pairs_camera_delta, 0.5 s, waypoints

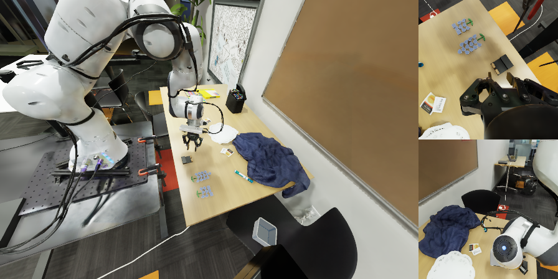R -118 66 863, -13 94 32, -98 -17 12, 49. Camera 754, 10 -68 -73

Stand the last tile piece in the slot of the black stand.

position x=-55 y=-79 z=+78 rotation rx=-15.4 ry=-25.9 rz=-25.6 grip=+1
